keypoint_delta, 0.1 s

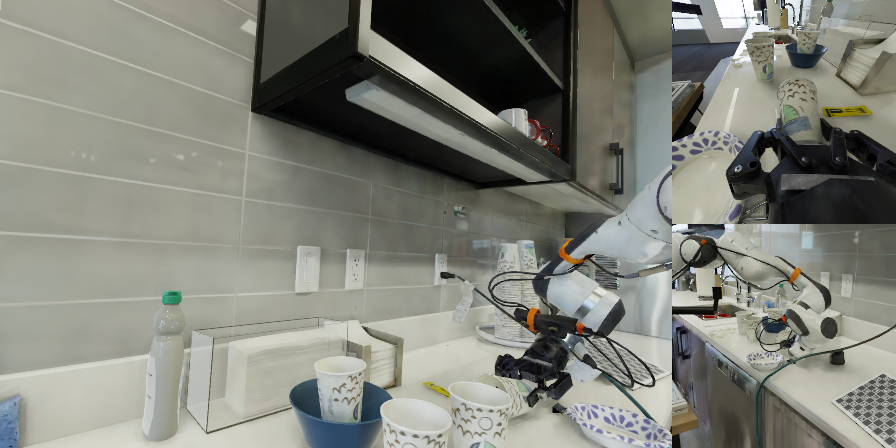R 383 278 728, -77 45 -46, -51 0 86, 68. Camera 316, 0 -7 100, 100 -6 0

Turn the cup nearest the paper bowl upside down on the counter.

R499501500498501504503502496
